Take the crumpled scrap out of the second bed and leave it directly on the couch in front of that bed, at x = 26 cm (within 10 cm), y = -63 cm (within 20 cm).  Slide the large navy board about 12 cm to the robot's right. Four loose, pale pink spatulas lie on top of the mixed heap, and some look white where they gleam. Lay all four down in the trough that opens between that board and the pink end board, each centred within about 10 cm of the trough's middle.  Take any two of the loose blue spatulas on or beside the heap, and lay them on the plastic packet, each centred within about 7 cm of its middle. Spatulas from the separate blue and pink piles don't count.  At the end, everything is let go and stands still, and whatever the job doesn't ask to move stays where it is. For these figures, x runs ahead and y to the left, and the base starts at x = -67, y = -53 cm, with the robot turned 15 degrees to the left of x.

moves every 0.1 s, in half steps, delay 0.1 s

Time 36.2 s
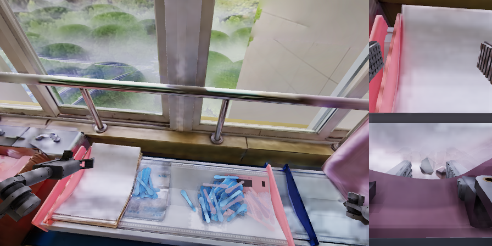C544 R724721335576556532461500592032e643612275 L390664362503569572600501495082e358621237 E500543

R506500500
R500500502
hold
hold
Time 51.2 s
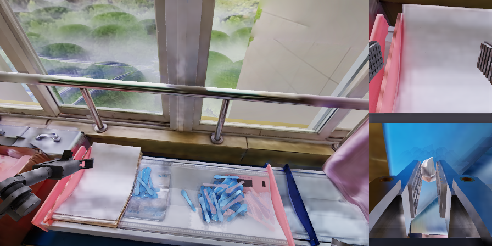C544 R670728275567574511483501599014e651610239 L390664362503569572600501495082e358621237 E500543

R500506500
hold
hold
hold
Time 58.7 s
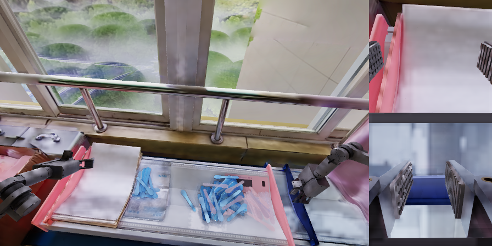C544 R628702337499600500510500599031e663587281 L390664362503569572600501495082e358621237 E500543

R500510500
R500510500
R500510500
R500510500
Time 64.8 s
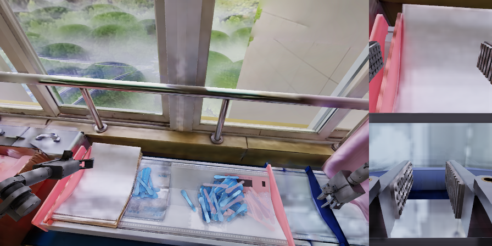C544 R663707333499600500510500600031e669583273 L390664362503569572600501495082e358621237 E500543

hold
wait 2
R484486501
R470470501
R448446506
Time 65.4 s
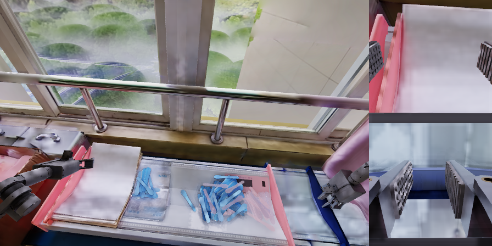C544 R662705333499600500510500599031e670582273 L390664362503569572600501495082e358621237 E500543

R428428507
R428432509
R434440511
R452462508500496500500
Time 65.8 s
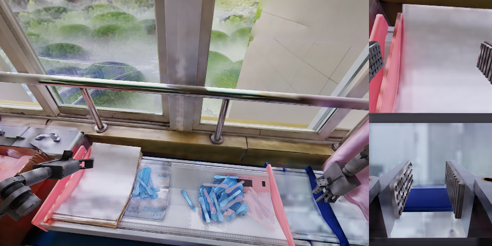C544 R647691334499600500511501599031e673575275 L390664362503569572600501495082e358621237 E500543

R470482507
R474488507
R474490503500498500500
R476490505
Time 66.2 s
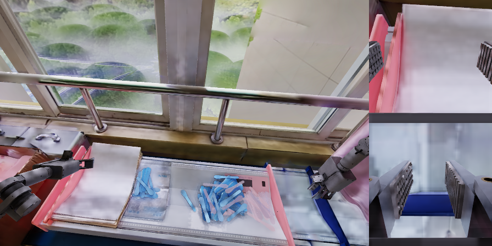C544 R641687335500600499509501600031e672573278 L390664362503569572600501495082e358621237 E500543

R474492505500494502500
R472494507500492502500
R472494507502492500500
R472494507502492502500
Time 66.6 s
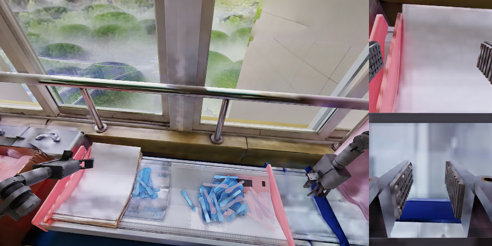C544 R636685337499600500505500600031e671573280 L390664362503569572600501495082e358621237 E500543

R472496507500494502500
R474498507500494500500
R472500507500492502500
R470500507500492502500
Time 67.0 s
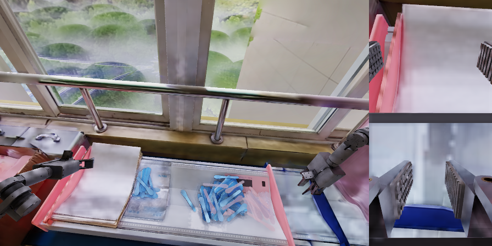C544 R630684338498600500499500600031e669575282 L390664362503569572600501495082e358621237 E500543

R470500507502494502500
R472500509502494502500e488518505
R472500507500492502500
R470500507500492502500
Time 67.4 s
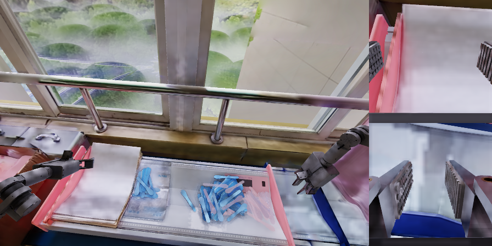C544 R624684339497600500494500600031e667578283 L390664362503569572600501495082e358621237 E500543

R472500507500494500500
R470500507502494502500
R470500509502492502500
R474502507500492502500
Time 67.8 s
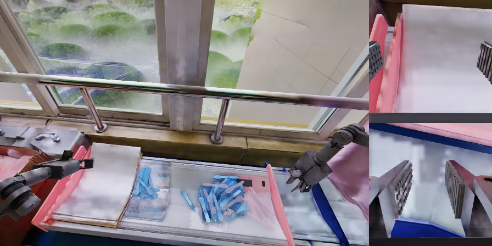C544 R618684341496600501489499599031e665580286 L390664362503569572600501495082e358621237 E500543

R470502507500494502500
R472500507500494500500
R470500507500492502500
R470500507502492502500
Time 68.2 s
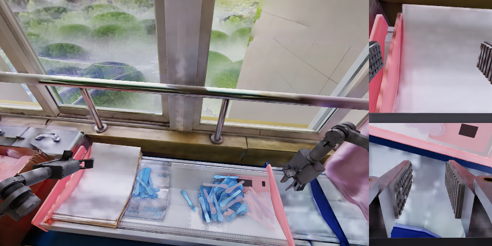C544 R612684343495600501483498599031e662583288 L390664362503569572600501495082e358621237 E500543

R472500507502494502500
R472502507500494502500
R472502507500492502500
R470500507500492502500
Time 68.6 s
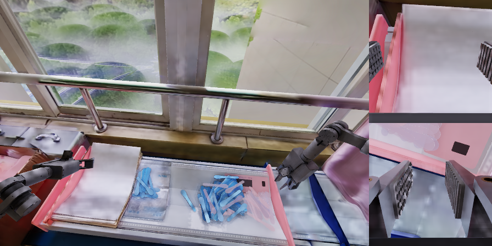C544 R607684344494600501478497598031e659585291 L390664362503569572600501495082e358621237 E500543

R472500507500494500500
R472500509502494500500
R470500509502492502500
R470500507500492502500
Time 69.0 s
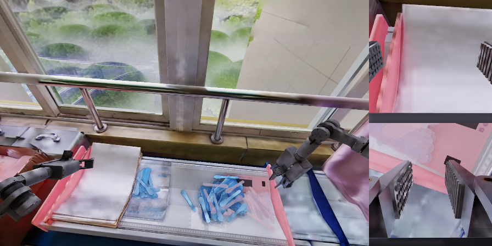C544 R600684346493600502472496596031e655587294 L390664362503569572600501495082e358621237 E500543

R472500507500494502500
R472500507500494502500
R472500507500494502500
R470500507500492502500
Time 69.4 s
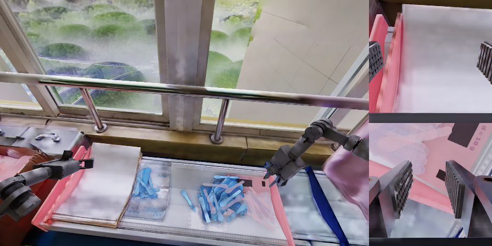C544 R594684348492600501468496595031e652588296 L390664362503569572600501495082e358621237 E500543

R472502507500492500500
R472502507502494500500
R470500507502494502500
R472500505500492502500
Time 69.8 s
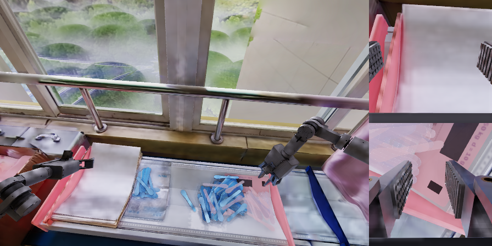C544 R589685349492600502464495593031e649590298 L390664362503569572600501495082e358621237 E500543

R472500507500492502500
R470500507500494502500
R470500507500494502500
R472500507502492502500
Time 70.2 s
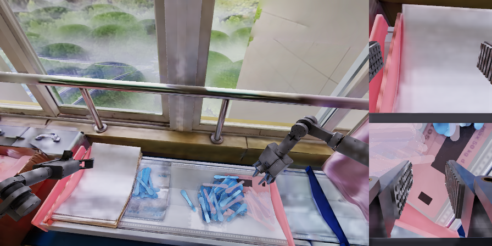C544 R583684350490599501458495591031e644592301 L390664362503569572600501495082e358621237 E500543

R474504507502492500500e478516505
R474506507500492500500e476516505
R474506505500494502500
R478504505500494502500
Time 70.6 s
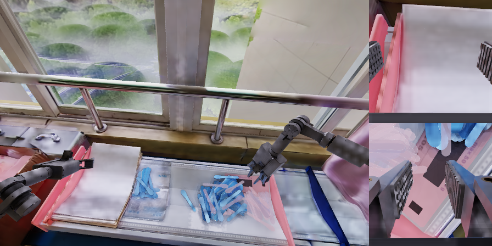C544 R578685351490599501453494588031e641594302 L390664362503569572600501495082e358621237 E500543

R482504503
R482504505500496502500
R486502503
R490506502500498500500
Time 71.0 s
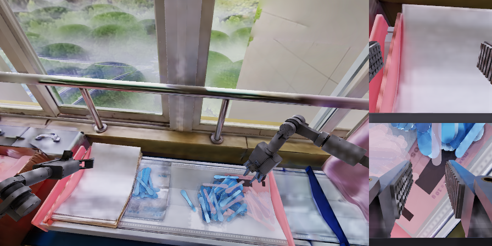C544 R574686353488599501451493587031e638595304 L390664362503569572600501495082e358621237 E500543

R492510502
R492510500
R494510500
R494508500
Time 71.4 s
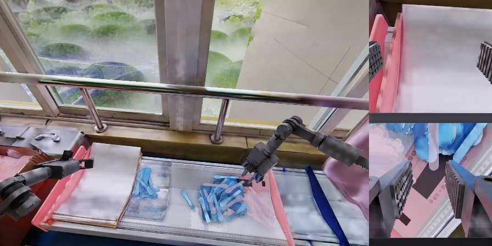C544 R573688353489599501450493586031e636596304 L390664362503569572600501495082e358621237 E500543

R494508500
R496508502
R496508502
R494508500500498500500
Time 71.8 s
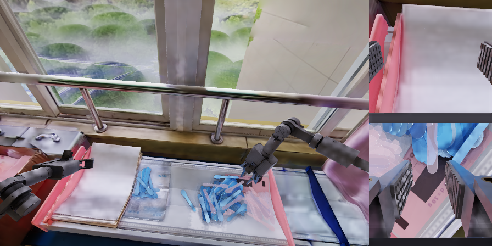C544 R572690353489599501450493586031e635597304 L390664362503569572600501495082e358621237 E500543

R494508500
R494508500
R494508500
R494508500
